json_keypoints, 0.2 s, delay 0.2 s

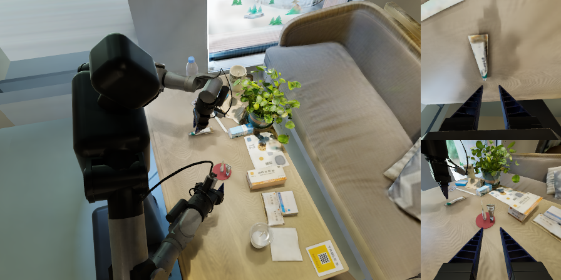R 309 -106 109, 64 65 -40, 71 -71 -2, 40. L 295 217 68, -25 1 -97, -5 -100 1, 39. Camera 121 -600 1214, 16 53 -83, 96 -29 0
{"right": {"points": [231.7, -184.9, 157.6, 287.5, -85.3, 110.0, 329.7, -127.6, 108.6]}, "left": {"points": [324.4, 215.9, 184.2, 293.3, 187.5, 68.1, 296.4, 245.9, 67.7]}}

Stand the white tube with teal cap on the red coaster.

{"right": {"points": [231.8, -185.0, 157.5, 287.4, -85.2, 110.0, 330.0, -127.9, 108.6]}, "left": {"points": [332.3, 236.4, 163.8, 292.2, 206.2, 50.8, 292.9, 266.0, 50.4]}}
